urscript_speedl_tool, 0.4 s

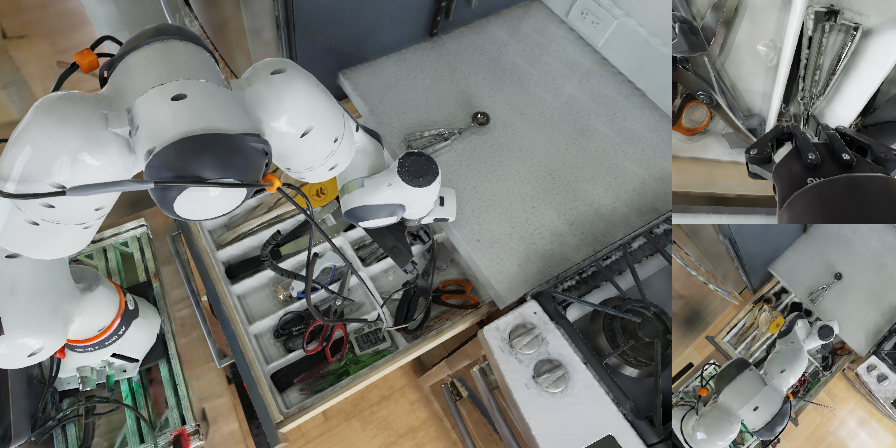R 172 924 448, 9 98 15, -65 -6 76, 27. Camera 783, 1 89 45, 100 -1 0

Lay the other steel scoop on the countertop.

speedl(in_tool([0.000, 0.000, -0.001, 0.00, 0.00, 0.00]), a=5)
rq_move(177)
